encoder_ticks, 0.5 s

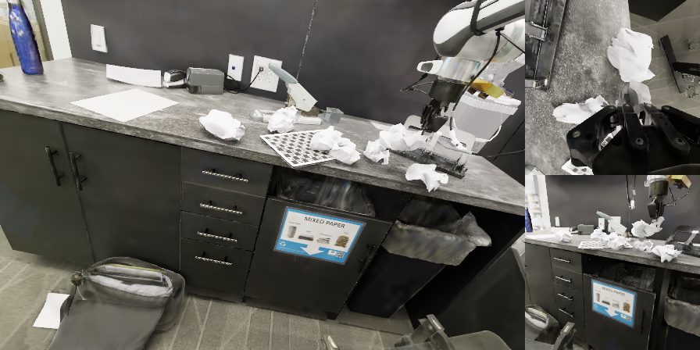R joints -44 29 26 -87 -17 113 -78, 630 -277 137, -2 -5 -100, -90 44 0, 12. Camera 32 367 358, 82 -24 -52, -18 -97 18
1552,2383,2346,1059,1856,3336,1159,12

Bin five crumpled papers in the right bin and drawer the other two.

1545,2354,2348,1020,1846,3356,1162,0
